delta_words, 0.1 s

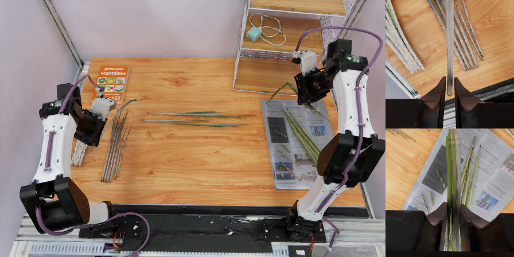R 359 754 549, -27 87 41, 86 2 51, 13. L -342 805 422, 12 95 29, 87 5 -49, 6. Camera 960, -2 86 50, 100 2 0

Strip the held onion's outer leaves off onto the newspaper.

R right 26 down 30 near 14 tipaway 1 cw 10 tipright 1 close 3 L left 21 up 4 near 9 tipaway 3 ccw 14 close 3
